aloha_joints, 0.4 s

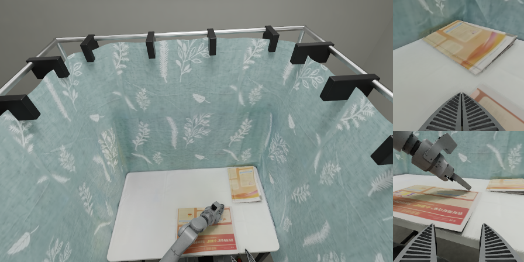R joints -147 -1 8 -121 2 30 22, 235 -179 21, 91 31 -28, 33 -95 1, 79. L joints 61 16 39 -120 -13 63 -4, 517 -127 18, 57 -55 -61, -73 -69 -6, 0. Camera -44 45 1291, 70 -3 -71, -6 -100 -2
[1.069, 0.276, 0.675, -2.092, -0.234, 1.091, -0.062, 0.00, -2.561, -0.011, 0.145, -2.120, 0.037, 0.521, 0.388, 0.66]

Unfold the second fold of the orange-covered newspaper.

[1.062, 0.289, 0.683, -2.089, -0.260, 1.092, -0.053, 0.00, -2.515, 0.002, 0.135, -2.059, -0.010, 0.581, 0.366, 0.67]
